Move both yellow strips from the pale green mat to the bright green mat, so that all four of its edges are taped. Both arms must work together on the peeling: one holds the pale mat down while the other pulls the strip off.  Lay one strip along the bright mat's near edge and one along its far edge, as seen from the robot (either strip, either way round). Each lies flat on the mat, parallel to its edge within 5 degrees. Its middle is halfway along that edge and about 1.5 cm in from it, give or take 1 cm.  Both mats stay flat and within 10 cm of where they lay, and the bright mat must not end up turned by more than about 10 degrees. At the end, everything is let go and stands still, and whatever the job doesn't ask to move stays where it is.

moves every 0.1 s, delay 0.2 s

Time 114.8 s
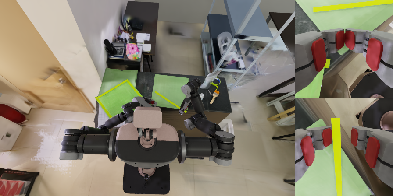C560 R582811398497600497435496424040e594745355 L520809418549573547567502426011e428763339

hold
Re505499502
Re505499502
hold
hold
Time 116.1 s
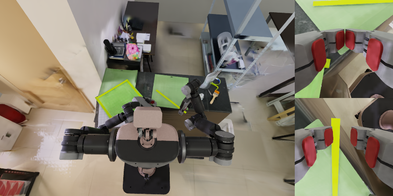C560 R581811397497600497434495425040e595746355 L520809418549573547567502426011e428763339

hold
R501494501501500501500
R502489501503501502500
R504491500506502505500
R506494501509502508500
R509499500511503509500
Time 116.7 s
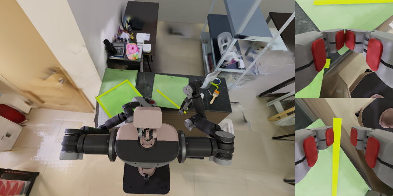C560 R581808397494600500434496425040e595747354 L520809418549573547567502426011e428763339

R510501500512504511500
R508502499510503510500
R507502500508503507500
R504502499504502503500
hold
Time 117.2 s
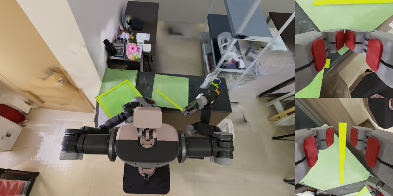C560 R586807397478595520430499429040e601758345 L520809418549573547567502426011e428763339

hold
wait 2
R500501499
R499501498
R499501498
R499501498
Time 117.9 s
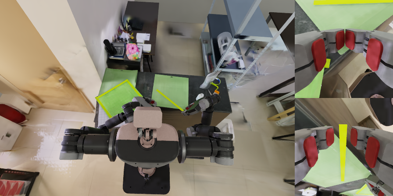C560 R587807397476594523429499429040e601760342 L520809418549573547567502426011e428763339

R499502498
R499502498e491500499
R499501498e489500499
R499501498500501500500
hold
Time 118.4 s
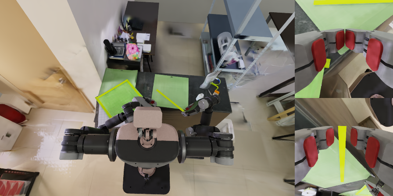C560 R586808396477594523429500429040e600761341 L520809418549574547567502426011e428763339

R499501499
R499502500
R500503500
R500503500e493500499
R500502500e491499499
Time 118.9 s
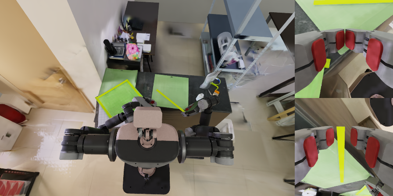C560 R586809395477594523429500430040e598761340 L520809418549574547567502426011e428763339

R499502500
hold
R500501500
R500502499
R500503499
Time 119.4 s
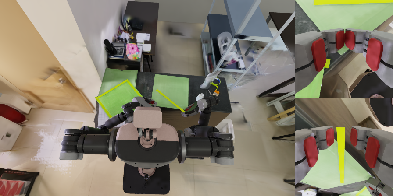C560 R586810395477595523429500430040e596761340 L520809418549574547567502426011e428763339

R500503500
R500503500e494499499
R500502500e493499499
hold
R499501499
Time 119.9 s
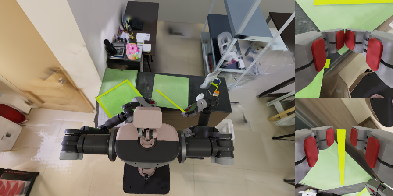C560 R586811395477595523429500430040e595762339 L520809418549574547567502426011e428763339

R498501499500501500500
R498501498500502500500
R498501498
R498502498500502500500
R498501499
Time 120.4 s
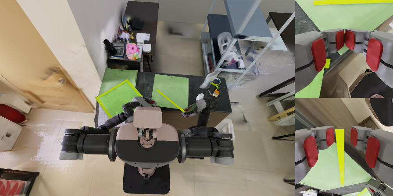C560 R586812395477595523428500431040e594762338 L520809418549574547567502426011e428763339

R498501498
R499502499500502500500
R499502499e492500498
R498502498e492500498
R500500500
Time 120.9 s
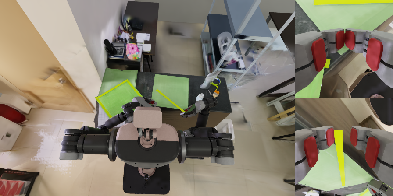C560 R585812394478595524426500433040e593763337 L520809418549574547567502426011e428763339

R500500500
R500500499
R500499499
hold
hold
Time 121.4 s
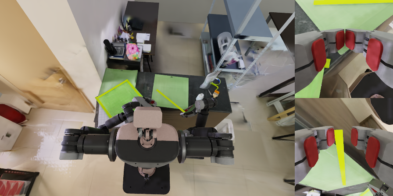C560 R585812394478595524425500434040e591763337 L520809418549574547567502426011e428763339

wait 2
R499499499
R499499499500501500500
R498500499
R498500498
R498500498500501500500
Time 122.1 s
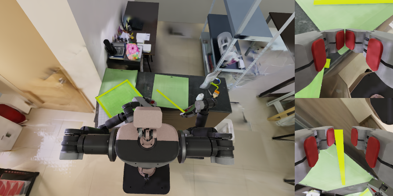C560 R585812394478595525425500434040e590763337 L520809418549574547567502426011e428763339

R498500498
R498500498
R499500499500501500500
R499500499
R498501498500501500500
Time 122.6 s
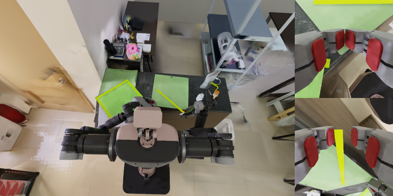C560 R584812393479595525424500435040e589763336 L520809418549574547567502426011e428763339

R498501498
R498501498500501500500
R498500498
R498500499500501500500
R499501499
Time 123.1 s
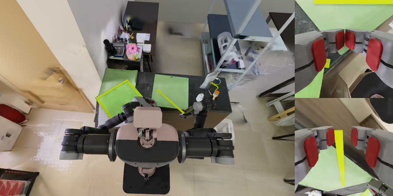C560 R583813392479595525423500436040e588764335 L520809418549574547567502426011e428763339

R499502499
R498502499500501500500
R498502498
R499501498
R499501499
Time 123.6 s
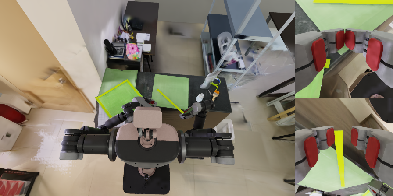C560 R582813392480595526422500437040e588764334 L520809418549574547567502426011e428763339

R499502500
R499502499
R499501499
hold
hold
